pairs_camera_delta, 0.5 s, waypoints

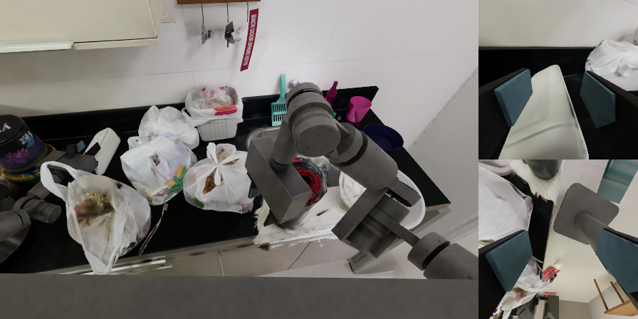R 54 108 527, -14 68 72, 42 70 -58, 69. L -566 -50 857, 16 -65 75, 99 13 -9, 55. Base. Camera 954, 1 -64 -77

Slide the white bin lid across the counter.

R: position x=+0 y=+0 z=+0 grip=-1 | L: position x=+1 y=+2 z=+3 rotation rx=-0.3 ry=+0.1 rz=+0.0 grip=-1 | base forward=+0 left=+0 turn_left=+0.0
